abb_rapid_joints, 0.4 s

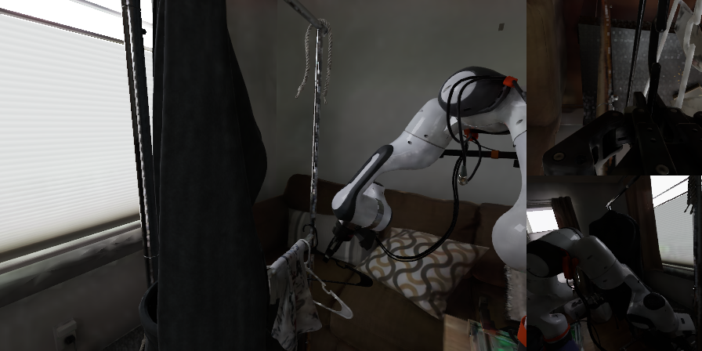R joints -64 33 33 -132 14 177 -57, 532 -276 347, 41 6 -91, -9 100 3, 7. Camera 192 588 838, 59 -79 -19, -80 -60 0
MoveAbsJ [-63.6,32.7,33.1,-131.7,14.0,177.1,-56.9], vmax, fine, tool0;
g_MoveTo 6.8;

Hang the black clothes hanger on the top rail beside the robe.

MoveAbsJ [-47.1,11.0,15.0,-131.6,0.2,145.3,-36.1], vmax, fine, tool0;
g_MoveTo 0.0;
